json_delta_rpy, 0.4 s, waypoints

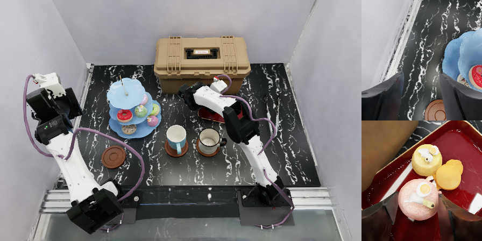R 438 -137 62, 51 -74 -44, -82 -57 0, 52. L 277 443 286, 84 27 -48, 31 -95 1, 49. Camera -184 20 947, 51 2 -86, -1 -100 -3

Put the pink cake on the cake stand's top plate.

{"right": {"position": {"x": -34.6, "y": 94.6, "z": 74.3}, "rotation": {"roll": -0.7, "pitch": -1.3, "yaw": 25.2}, "grip": 0.54}, "left": {"position": {"x": 0.1, "y": -0.1, "z": 0.0}, "rotation": {"roll": 0.0, "pitch": -0.1, "yaw": 0.0}, "grip": 0.55}}
